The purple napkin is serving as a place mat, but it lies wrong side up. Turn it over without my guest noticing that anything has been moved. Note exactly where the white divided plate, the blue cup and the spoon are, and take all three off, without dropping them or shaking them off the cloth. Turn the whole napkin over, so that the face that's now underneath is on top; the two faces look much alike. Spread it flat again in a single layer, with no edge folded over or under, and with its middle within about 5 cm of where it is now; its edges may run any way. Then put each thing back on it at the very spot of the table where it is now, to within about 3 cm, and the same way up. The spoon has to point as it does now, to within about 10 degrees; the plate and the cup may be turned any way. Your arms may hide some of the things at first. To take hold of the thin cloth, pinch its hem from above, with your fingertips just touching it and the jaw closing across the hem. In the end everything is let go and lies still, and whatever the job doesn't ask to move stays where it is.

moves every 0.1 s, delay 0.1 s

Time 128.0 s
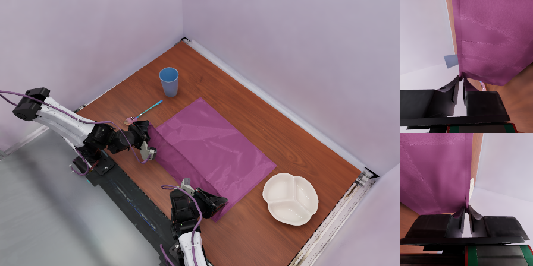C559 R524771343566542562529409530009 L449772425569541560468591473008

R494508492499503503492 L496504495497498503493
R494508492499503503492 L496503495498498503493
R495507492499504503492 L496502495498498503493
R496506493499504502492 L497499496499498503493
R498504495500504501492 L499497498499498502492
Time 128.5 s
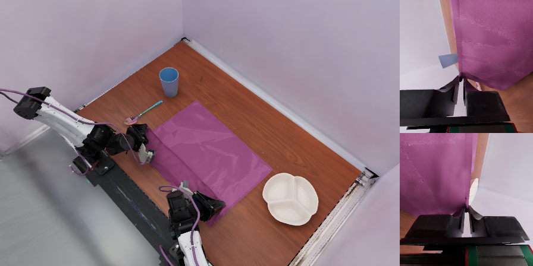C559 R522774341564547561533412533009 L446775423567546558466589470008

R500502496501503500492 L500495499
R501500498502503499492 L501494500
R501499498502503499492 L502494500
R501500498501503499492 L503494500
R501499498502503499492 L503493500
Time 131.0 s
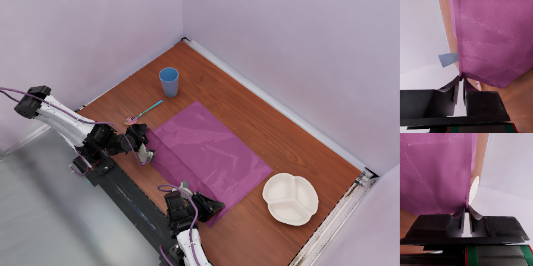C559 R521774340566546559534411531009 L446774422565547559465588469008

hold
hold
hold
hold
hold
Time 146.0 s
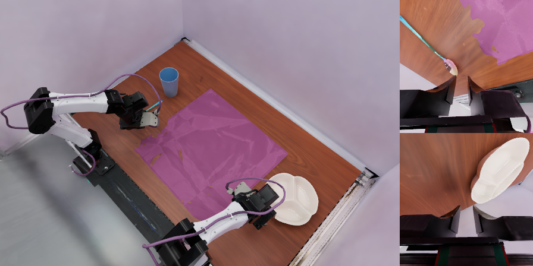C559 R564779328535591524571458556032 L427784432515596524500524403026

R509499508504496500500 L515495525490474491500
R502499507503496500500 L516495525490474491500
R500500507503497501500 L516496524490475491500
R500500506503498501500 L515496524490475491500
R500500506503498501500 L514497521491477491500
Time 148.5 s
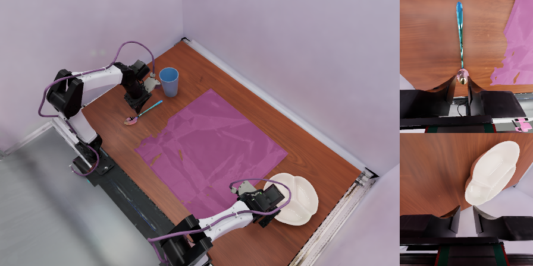C559 R567779330534590529569456557032 L431783452516598512564499424026

hold
hold
R504510504 L502509503
R508517508500498500500 L504516504500498500500
R508518508 L504517504
R507519508 L505519504
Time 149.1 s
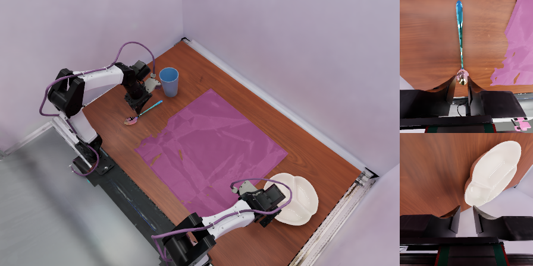C559 R568781331533590529569456557032 L432785452515598511565499424026

R505517507 L504519503
R504518507 L503520501
R501520505 L501521499
R498519504 L500519499
R497519502 L500517499
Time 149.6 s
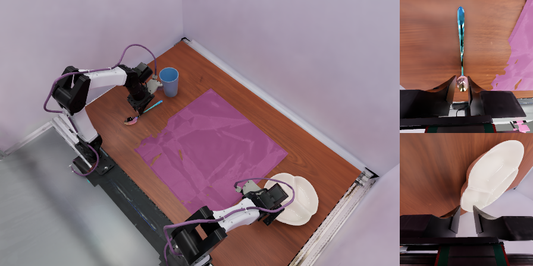C559 R572785334535589530568454557032 L433790454515598512566499425026

R495520502 L499516499
R494523501498499503500 L499515498
R491525501498499504500 L499515497
R490522499498499504500 L499513497
R490516498499499503500 L498511496
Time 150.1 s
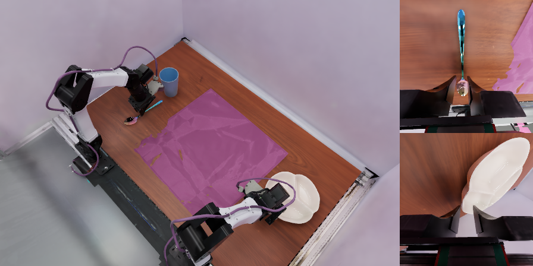C559 R575788335536589530568454557032 L434792455516598512566499425026

R490512498 L497509496
R489512498499499503500 L496509496
R488513497498499503467 L496509495500500501474
R488513497498499503467 L496509495500501501474
R489512497498499503479 L497507496500501501483
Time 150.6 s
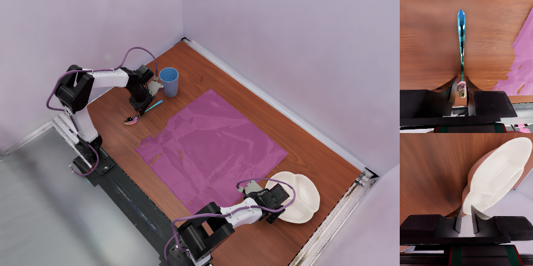C559 R575789335536588530568453557014 L434794455516598513566499425011

R491508499499499503494 L497505497500500501495
R491508499499499503494 L497505497500500501495
R491508498499500503494 L497505497500500501495
R491508498499500503494 L497505497
R491508498499500504494 L497505497
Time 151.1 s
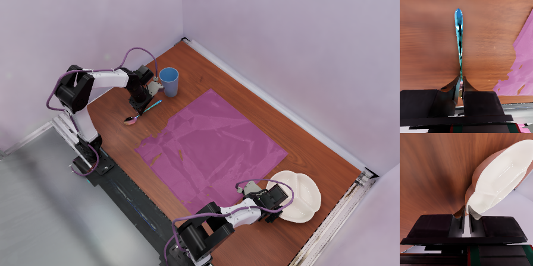C559 R574789335537588530567453557007 L434794455516598512566499425005

R491507498499500504494 L497505497
R491507498499500504494 L497505497
R491507498499500504494 L497505497
R491507498499500504494 L497505497
R491507498499500504494 L497505497
R491507498499500504494 L497505497
R491494499501500501494 L496494495
R490481500503500497494 L496483493
R487462504507500491494 L500467487
R487443509510500485494 L506452482
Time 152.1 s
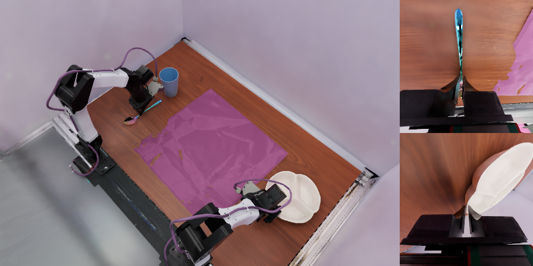C559 R572789335537588530566453558006 L434793454516598512567498426005

R488443520511495485494 L521453479
R491448530510491485494 L532463479503500499495
R493459532508488488494 L532478477
R487471534506486491494 L532487477501498502495
R484473536506485491494 L534490481501497502495
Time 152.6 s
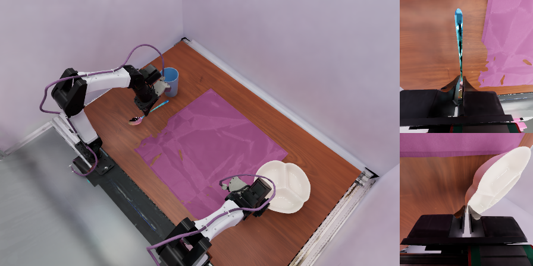C559 R561780341537584539557446562006 L444782445518598511564497423005

R484472539507484490494 L536492485501496502495
R483470542508483489494 L539493490502497502495
R483470544508482490494 L541492494502497501495
R484470543509483490494 L540493496502498501495
R483470545509482490494 L541494501502500501495
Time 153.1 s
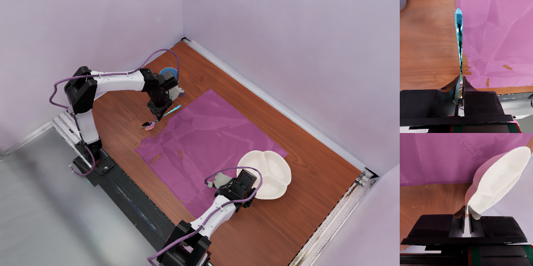C559 R549781352528585544543448574006 L459782439517598510564497423005

R483470547510482491494 L541494505502501501495
R484470548510482491494 L540495508503502501495
R483470551511482492494 L540495510503503501495
R483467554512481492494 L540495511503504502495
R484463557514482492494 L539495512502504502495
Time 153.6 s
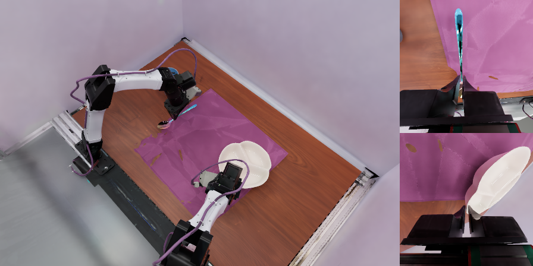C559 R537783360517587547526450583006 L476782441517598510562497422005

R484459563516481491494 L538496512502505502495
R494455556517487491494 L522496507502504502495
R493455559518486492494 L522495506502505503495
R493455557518486493494 L521495505502505503495
R493465557515487494494 L528500508502506502495
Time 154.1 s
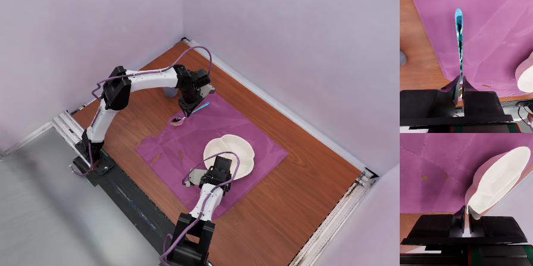C559 R528785369507588548510452587006 L490783445518598510560497420005

R492475555512488496494 L527508508502506502495
R499474548512491496494 L513508504501505503495
R504478542511495496494 L505510502501504503495
R506480536510496497494 L499508500501503502495
R506486532508497497494 L501508501502503501495
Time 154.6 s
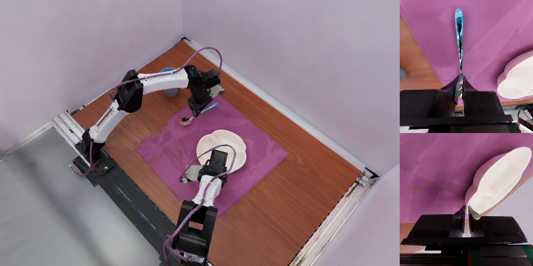C559 R524788376502589546502454589006 L498787448517598509558497419005

R506484529508497497494 L501507501502503501495
R505486525507498498494 L500511501502503501495
R504489522505498498494 L500512500502503501495
R504492521504498499495 L499513500502503501495
R503492519504498499495 L500509500502503501495
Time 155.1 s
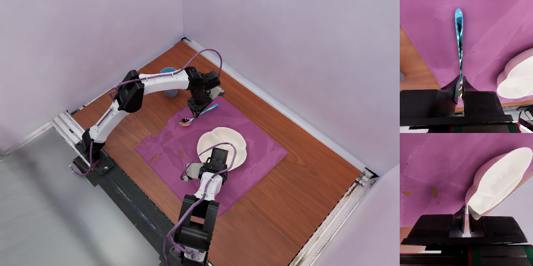C559 R524789379502588547501453588006 L498790448517598509558498418005

R502495516503498499495 L502508501502503500495
R502498513502498500495 L502508501502503500495
R502501513500498500495 L501510500502502501495
R501502511 L500511500502502501495
R501502509 L500509500502502501495
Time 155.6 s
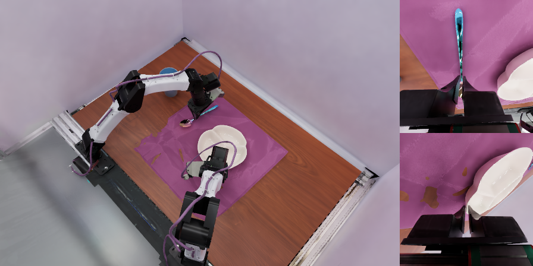C559 R525789382502588548501452588006 L498792448517598509558498418005

R500502506 L500506500502502501495
R500502505 L499504500502503501495
R500502505 L498504499502503502495
R500502505499498500528 L498504499502502502522
R500502505499498500528 L498504499502502502522
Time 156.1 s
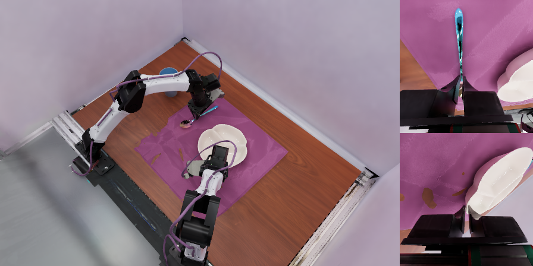C559 R525789383502588548501452588007 L499793448518598509558497418006

R500501505499498500525 L498504500501502502519
R500494506 L499502500
R501490508
R501490508503499499500
R502489509503499499500 L501498501
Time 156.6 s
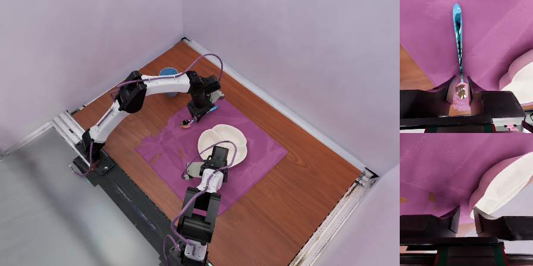C559 R525792382501589545500455589033 L498795448516598510556499417026

R502490508 L501498500
R501493505 L501498500
R501497501 L501498500
L501498500
L501498500
